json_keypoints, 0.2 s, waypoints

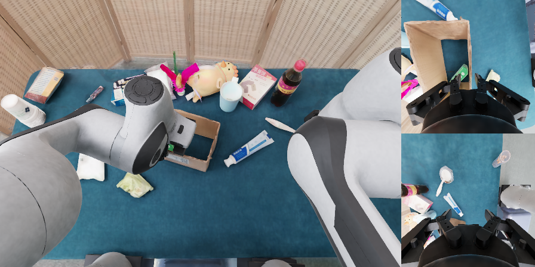R 326 -252 306, -3 -1 -100, -100 1 3, 85. L 380 98 156, 0 0 -100, -96 29 0, 38. Camera 157 -7 858, 36 1 -93, 4 -100 1
{"right": {"points": [329.9, -250.7, 425.7, 378.7, -252.3, 304.2, 273.8, -251.5, 307.4]}, "left": {"points": [379.3, 98.6, 275.5, 351.9, 106.8, 155.4, 407.5, 89.9, 155.6]}}

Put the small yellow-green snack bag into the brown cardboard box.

{"left": {"points": [375.4, 104.7, 309.5, 327.5, 117.9, 189.8, 420.7, 87.0, 189.3]}}
